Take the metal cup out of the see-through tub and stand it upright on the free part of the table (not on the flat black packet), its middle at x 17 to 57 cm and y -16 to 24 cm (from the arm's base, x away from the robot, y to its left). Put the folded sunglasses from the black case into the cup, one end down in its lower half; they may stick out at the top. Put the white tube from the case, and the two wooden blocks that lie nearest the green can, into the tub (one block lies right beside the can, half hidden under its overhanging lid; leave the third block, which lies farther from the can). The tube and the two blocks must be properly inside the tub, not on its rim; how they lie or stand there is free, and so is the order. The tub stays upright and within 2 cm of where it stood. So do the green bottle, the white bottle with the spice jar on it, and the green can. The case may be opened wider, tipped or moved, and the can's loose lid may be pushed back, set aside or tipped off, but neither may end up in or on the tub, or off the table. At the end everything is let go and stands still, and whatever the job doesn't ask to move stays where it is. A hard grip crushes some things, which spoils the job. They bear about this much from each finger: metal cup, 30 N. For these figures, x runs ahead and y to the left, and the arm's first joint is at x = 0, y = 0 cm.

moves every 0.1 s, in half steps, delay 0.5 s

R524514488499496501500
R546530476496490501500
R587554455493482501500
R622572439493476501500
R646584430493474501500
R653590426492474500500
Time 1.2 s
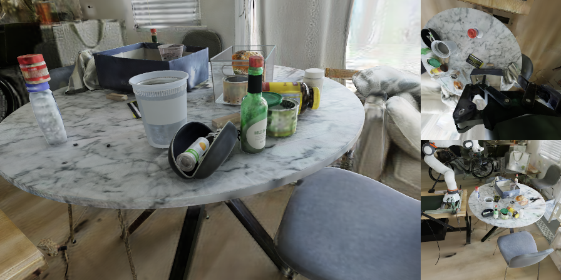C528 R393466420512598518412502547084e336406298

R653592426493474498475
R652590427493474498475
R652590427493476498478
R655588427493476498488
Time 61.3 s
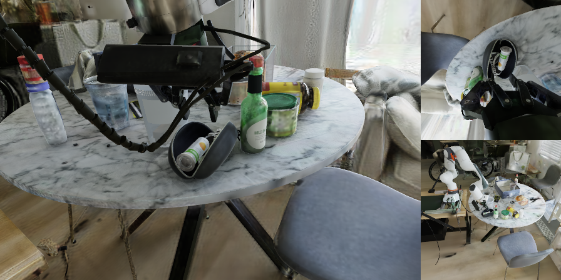C528 R495546355512591540404500529044e398410337

R497496500
R497496500
R497496500
R497496500
R497496500
R496496498
R496498498
R496500498
R496500498
R494502497
R497518503
R500536508500504500500
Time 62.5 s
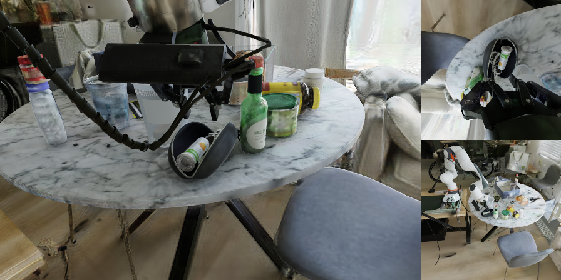C528 R495545355513591540404500529044e398410337

R503548509
R505560509
R508566503
R511566500
R514550498
R518534499
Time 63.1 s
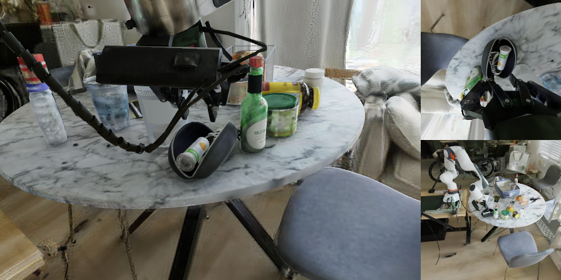C528 R494547356513590541405500531044e399410337

R521520499499498499531
R523514501499498499531
R520512500499500499528
R514512500499500499519
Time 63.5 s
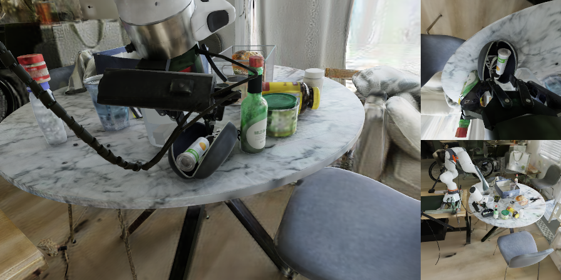C528 R493553356513591541405499531044e402412338

R507508499500500500510
R501504499
R494508497
R493506498
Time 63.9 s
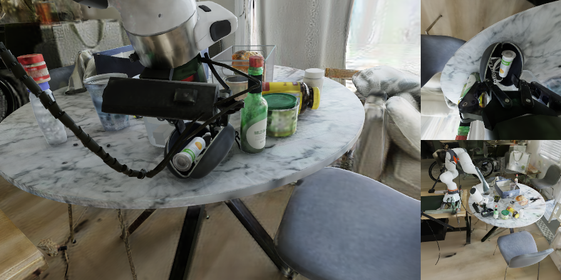C528 R494555356513591540405500531060e404414339

R493506498
R493506498
R493506498
R493506498
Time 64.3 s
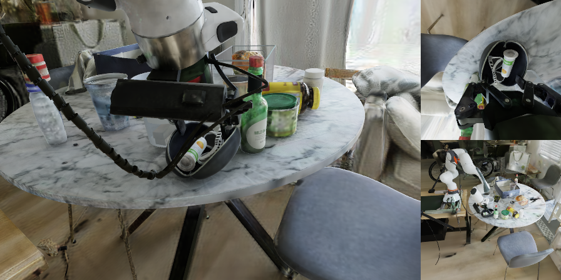C528 R496556356514591540405501531075e405415339

R493506498
R488506490
R481506483
R474506475
R467506468
R460506466
R453506465
R450504468498498504464
R448500472498498504464
R450496476498498504467
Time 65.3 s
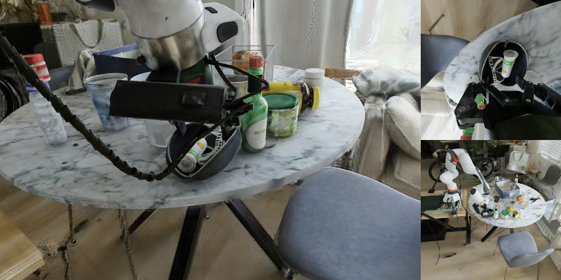C528 R497556355514590540405501531075e405415339

R462482484499498501477
R476474490500498500486
R483470494501500499495
R485470495
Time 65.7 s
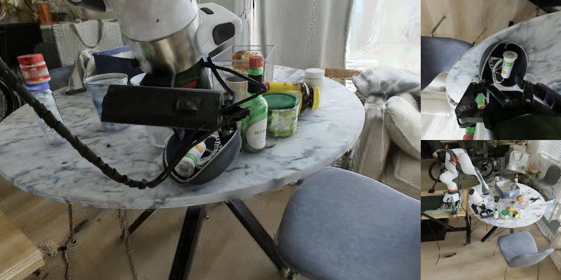C528 R495556351514590540405501532067e405414337

R483470497
R483470497
R482470498
R484472498
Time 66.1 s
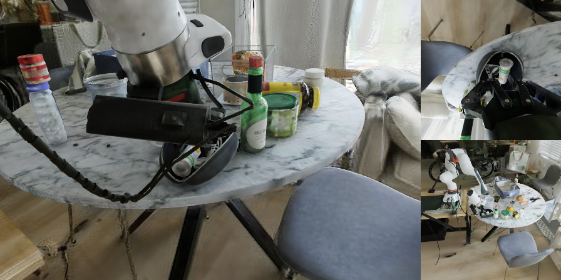C528 R491559349513591540405500531039e405414337

R487478501
R491486503
R494496506
R498502504
R500506503
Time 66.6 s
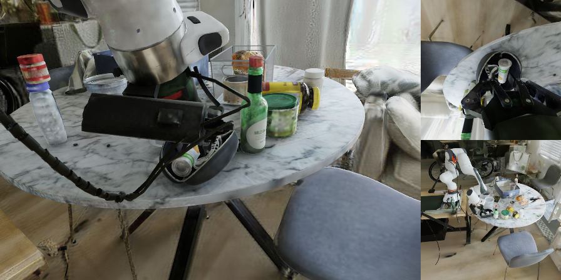C528 R490557348513591540405500532039e403413336

R503506500
R504506499
R504506499
R506506500
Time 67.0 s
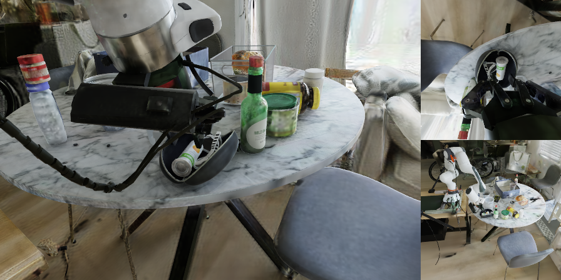C528 R489554348514590540405501532039e400411336

R506506500
R506506500
R506506500
R506504500
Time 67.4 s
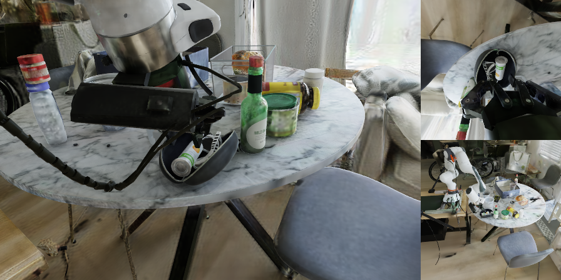C528 R488554348513590540405500531039e400411336

R507502502
R506500500
R504500502
hold
hold
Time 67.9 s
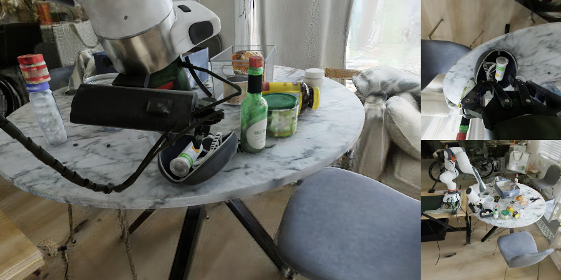C528 R488555348513591540405500531039e401411336

hold
hold
R493508498500494500500
R489518494500490500500
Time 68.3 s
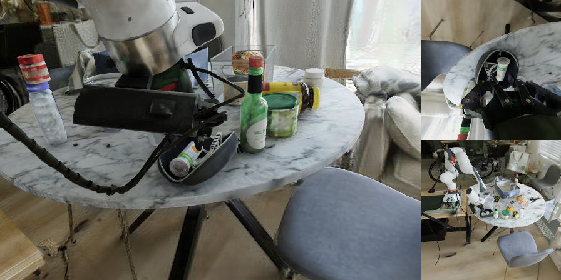C528 R489555348513591540405500531039e401412336

R488526490499490499500
R490530484499492499500
R493532481500494497500
R496532479
R500522483
R504514490
R506506494
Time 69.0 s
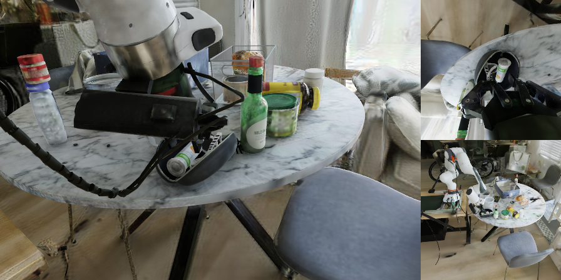C528 R487558348511591540404499529039e403412336

R506504497
R504504499
R504504499
R504504499
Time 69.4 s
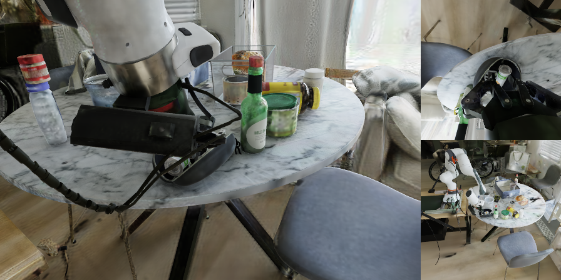C528 R486561346510591539404498528039e404414336

R504504499
R501504499
hold
hold
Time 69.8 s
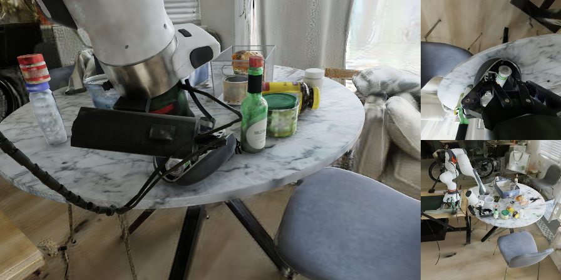C528 R487561346511591540404499527039e405414336

R500502500499500501460
R500502500499500501460
R500502500499500501463
R500500500499500501472
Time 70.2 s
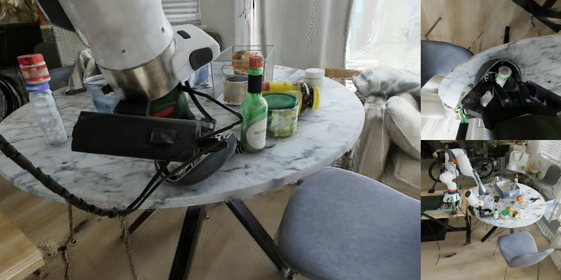C528 R487561345512590541404500527039e405414336

R499500499499500501473
R499500499499500501473
hold
hold
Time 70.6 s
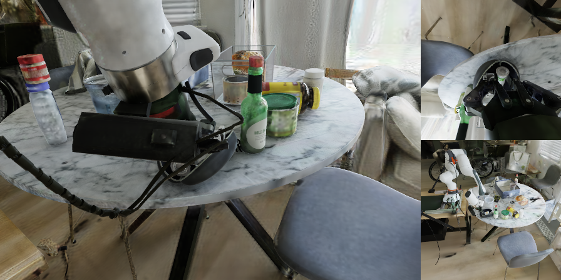C528 R487562346512590541404500527028e405414336

hold
hold
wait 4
R497476500
R497452500
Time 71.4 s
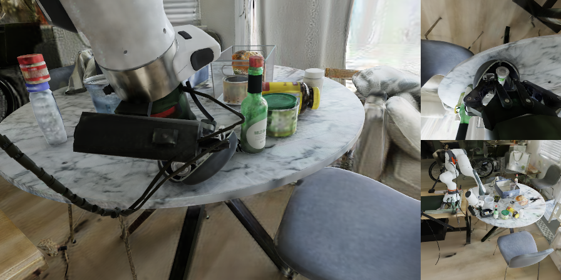C528 R487561346511591541404500527027e405414336

R499422501497500500490
R499396501496500498490
R496358507486498500490
R487330512476496504490
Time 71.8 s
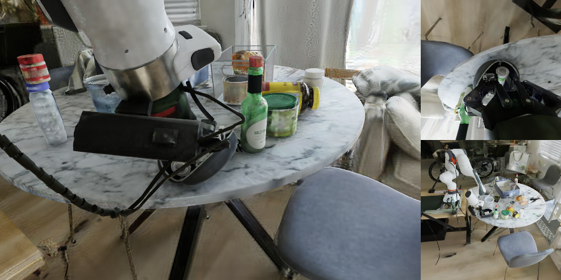C528 R487561345511591540404500527027e405414336

R474312525466494508490
R464304534462494509490
R448330558457494510490
R439360575456494512490
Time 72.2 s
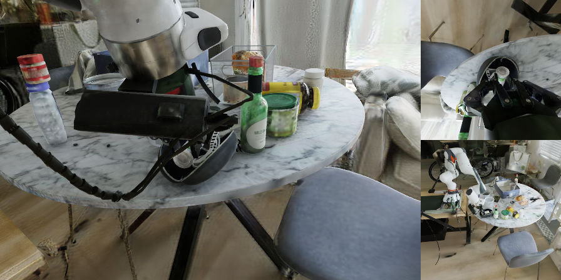C528 R490553344510593534403501526027e399410335

R440410579462496509490
R446448579469496508490
R446476582469496511490
R443486588464496512490
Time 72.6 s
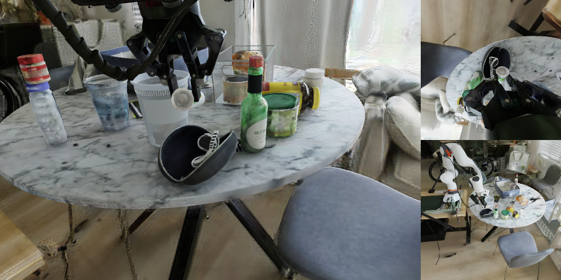C528 R490531347505599515402502521027e387404333

R451490579466496510490
R463496571469496511490
R479498539479498509490
R493498513487500507490
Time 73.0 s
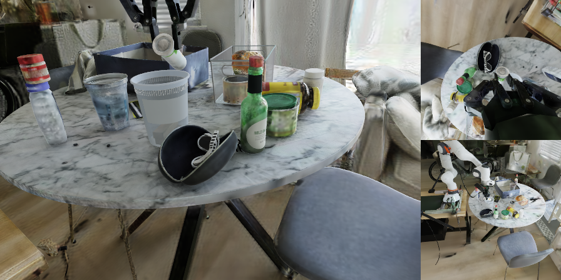C528 R483517360502600495402503517027e377401333

R500494494494502506490
R499490490496502504490
R496486490
R496486490
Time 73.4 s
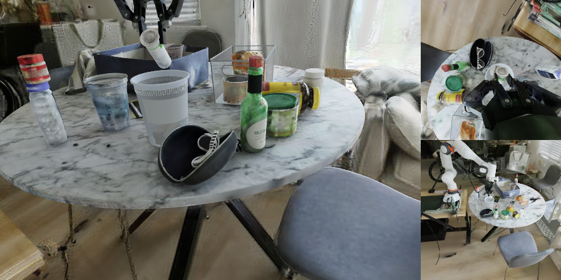C528 R475517373499598478401502514027e378401338

R496488493
R497492494
R496496496
R496498498
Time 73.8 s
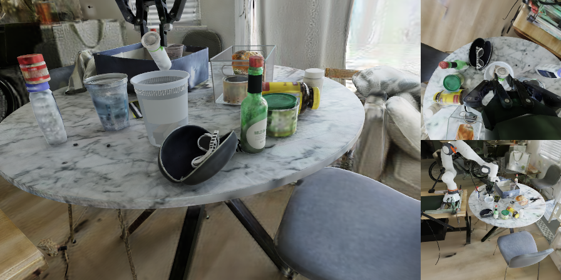C528 R475518375498597475401502514027e380402340

R494500500
R496500501
hold
hold
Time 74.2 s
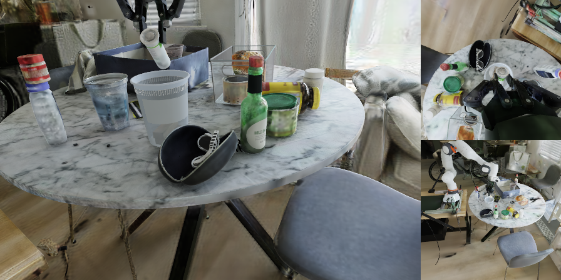C528 R475516374497596474401501514027e380402340

hold
hold
hold
hold
hold
hold
R496500501
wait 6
R503530503
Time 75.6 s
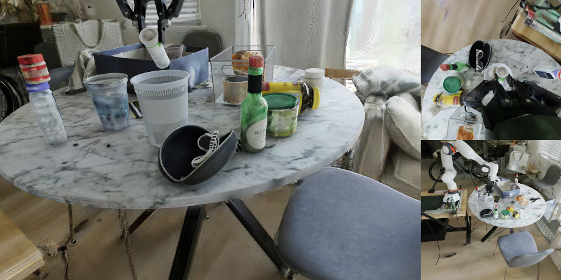C528 R475516374497596474401501514027e380402340

R506558503
R507592504
R510616504
R513624505
R516620502
R514598500
R513578499500506497490
R514550498502506496490
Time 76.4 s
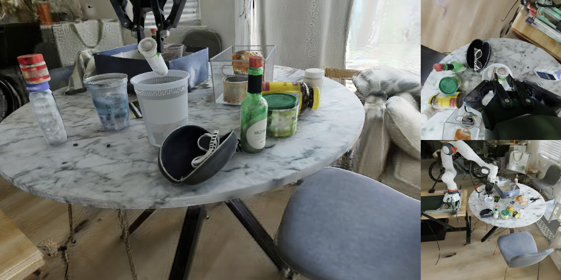C528 R473522374497596474401500513027e381403341

R514528498502506496490
R514514498502506496514
R514510498502506496508
R514510498502506496508
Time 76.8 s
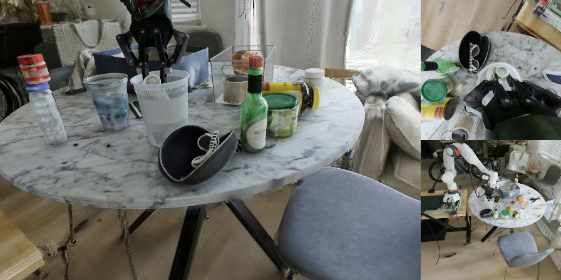C528 R473538374496596473401499511027e387406346

R513510499500506497500
R511510497
R508510500
R507508502
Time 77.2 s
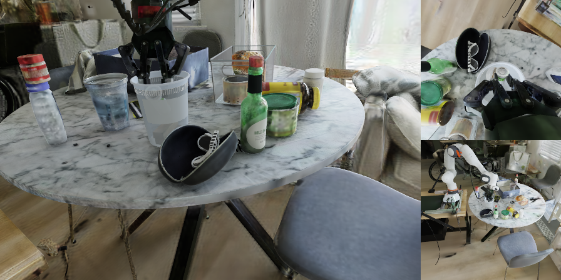C528 R473541374496596474401499511030e389407347

R507504502
R506500503
R506498503
R504496502
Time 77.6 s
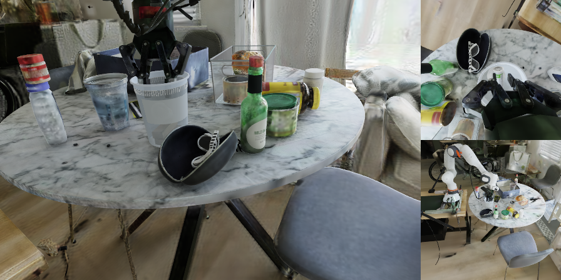C528 R473542374497597474401500513035e390407347

hold
hold
hold
hold
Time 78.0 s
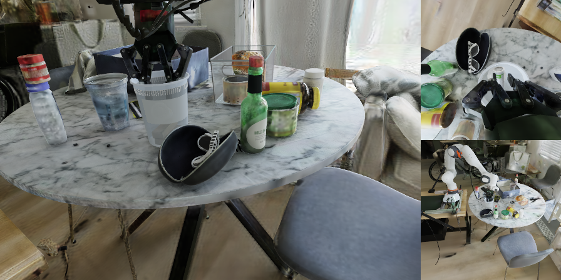C528 R474543374497597474401500514035e390408347

hold
hold
hold
hold
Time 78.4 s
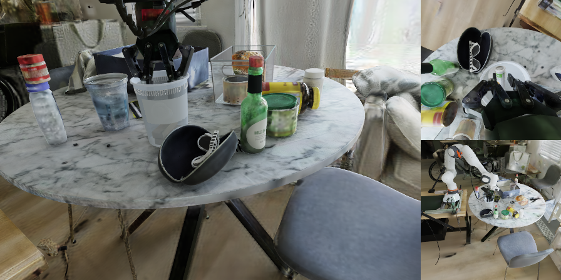C528 R475543374497597474401501514035e390408348

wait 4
R500474503509498497500
R497450506516498493500
R507422493529496489500
R512402478537494487500
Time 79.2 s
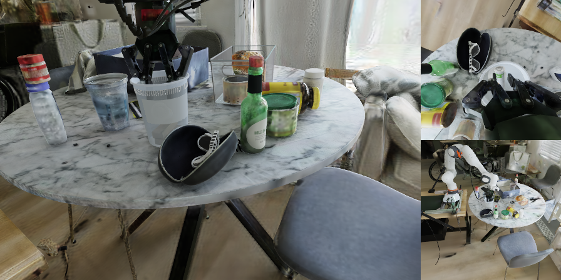C528 R474543374497596474401500514035e390408347

R522412451540494484515
R527432433539494483515
R530462424534492484512
R531486426530492485500
R539524419532492484500
R547554413534492481500
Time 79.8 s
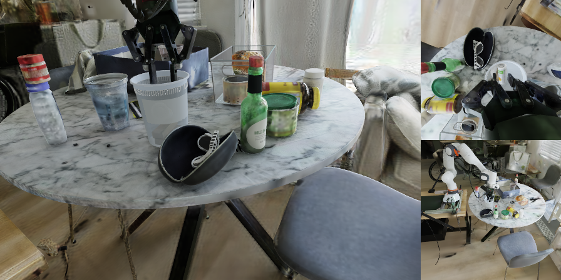C528 R478533374500599484401502514036e386405343

R543586415534494481500
R542608419527494482500
R530604438519494485500
R522592457510496488500
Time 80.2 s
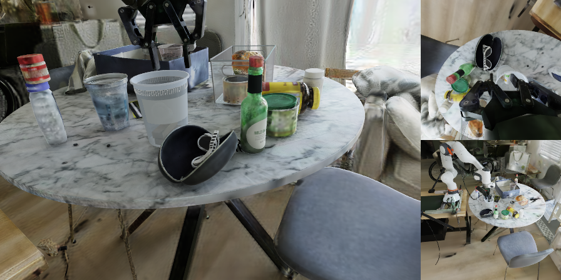C528 R485526363506600501401506513050e382402335

R516558479504496490500
R516528493502498490500
R516506499500498492500
R514498498499498493500
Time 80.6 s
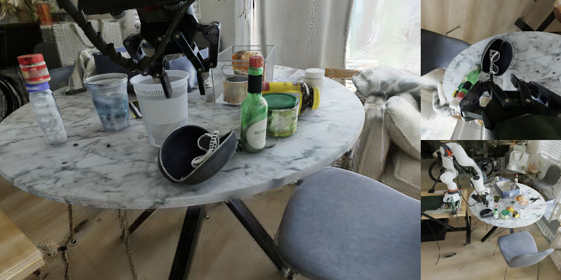C528 R490537351512597521401510513050e387404335

R510498493499498493500
R507500490499500493500
R504502490
R500502494
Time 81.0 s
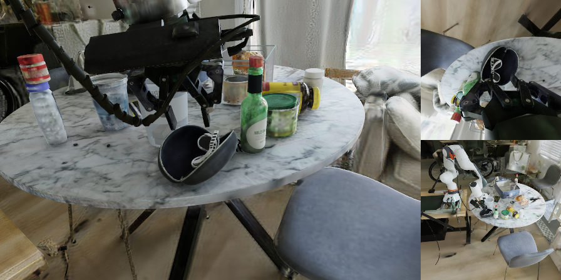C528 R491546348514596524401511512050e395408336

R496504496
R494504500
R494502500
R494500500
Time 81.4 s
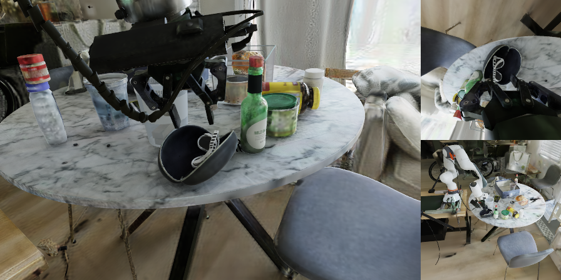C528 R493546348516596525402513512050e395408336

hold
hold
hold
hold
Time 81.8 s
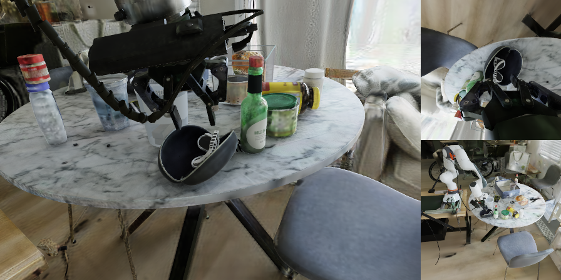C528 R493546347517596524402515512050e395408336

R500518500
R501538499
R506554497
R510566496
R516566496
R523562498
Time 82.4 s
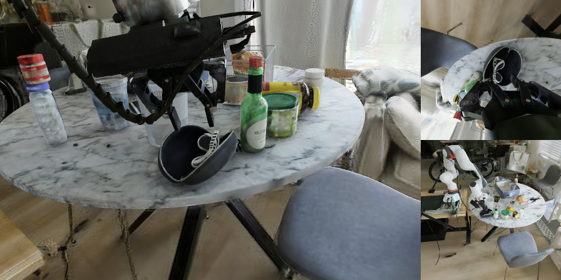C528 R493546347517595524402515512050e396408336

R525554501
R527548502
R524544502
R524542502
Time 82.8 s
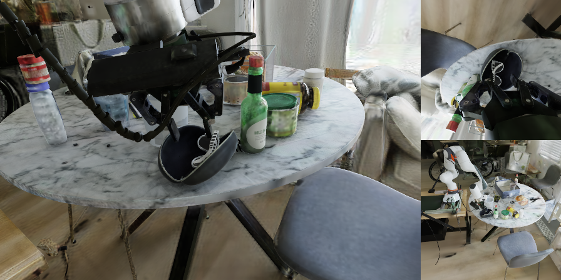C528 R492552347517595524402515512050e398410336

R521530502
R521520502
R520512503
R517508503
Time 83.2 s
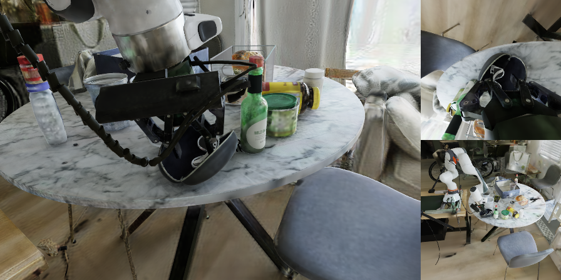C528 R492560347517596524402514512050e404414337

R517508503
R517508503
R514508503
R510508502
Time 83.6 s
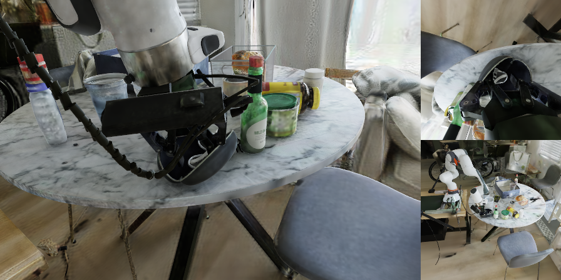C528 R493563346517596524402514512050e407416338

R503508500
R499508499
R496508498
R494508500
